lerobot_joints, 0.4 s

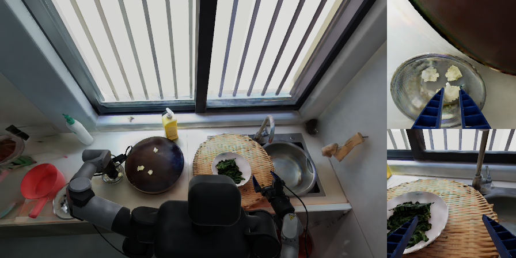R joints 38 -20 -30 -128 81 -40 26, 313 -355 149, 93 24 -28, 25 -97 -1, 102. L joints -54 90 -74 -74 -77 -61 -46, 336 517 36, 1 0 -100, -65 -76 0, 22. Camera -99 30 1244, 55 1 -84, 2 -100 1
{"right_j1.pos": 38.2, "right_j2.pos": -20.3, "right_j3.pos": -30.1, "right_j4.pos": -127.8, "right_j5.pos": 81.0, "right_j6.pos": -40.3, "right_j7.pos": 26.2, "right_grip.pos": 100, "left_j1.pos": -53.5, "left_j2.pos": 89.5, "left_j3.pos": -73.7, "left_j4.pos": -74.4, "left_j5.pos": -77.2, "left_j6.pos": -60.8, "left_j7.pos": -45.6, "left_grip.pos": 22}

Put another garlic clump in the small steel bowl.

{"right_j1.pos": 38.2, "right_j2.pos": -20.3, "right_j3.pos": -30.1, "right_j4.pos": -127.8, "right_j5.pos": 81.0, "right_j6.pos": -40.3, "right_j7.pos": 26.2, "right_grip.pos": 100, "left_j1.pos": -54.6, "left_j2.pos": 91.1, "left_j3.pos": -73.5, "left_j4.pos": -76.8, "left_j5.pos": -77.4, "left_j6.pos": -62.1, "left_j7.pos": -46.9, "left_grip.pos": 37}
